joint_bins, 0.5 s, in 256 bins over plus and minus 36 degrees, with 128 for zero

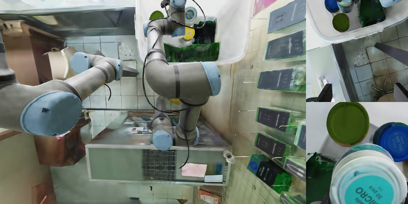R joints -40 -142 -83 -42 92 -25, 562 175 287, 2 9 -100, 97 -26 0, 86. L joints -55 -72 -101 -96 91 95, 367 403 752, 0 0 -100, -87 -50 0, 87. Camera 242 -41 1257, -18 -10 -98, 70 -71 -6

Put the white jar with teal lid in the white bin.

128 118 130 137 128 128 175 128 128 128 128 128 128 255
